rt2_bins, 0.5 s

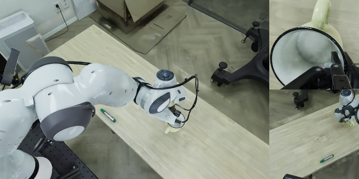R 609 -284 104, 3 -19 -98, -20 96 -19, 9. Camera 196 -411 1038, 39 34 -86, 65 -76 0

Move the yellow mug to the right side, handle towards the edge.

0 128 122 109 128 129 128 255
